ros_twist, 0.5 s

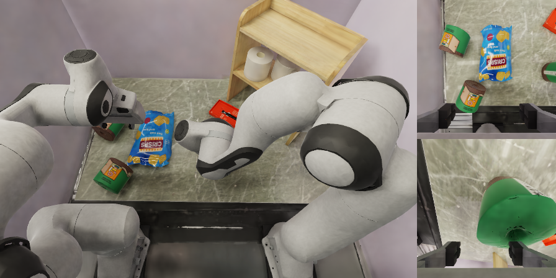R 306 -73 139, 12 -56 -82, 97 25 -3, 60. L 326 303 315, -1 2 -100, -2 -100 -2, 78. Camera -102 18 952, 51 -3 -86, -1 -100 3

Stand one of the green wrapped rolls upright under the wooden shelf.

right_twist: {linear: {x: 0.001, y: -0.004, z: -0.019}, angular: {x: 0.00, y: 0.00, z: 0.00}}
right_gripper: {position: 0.060}
left_twist: {linear: {x: 0.000, y: 0.000, z: 0.000}, angular: {x: 0.00, y: 0.00, z: 0.00}}
left_gripper: {position: 0.078}
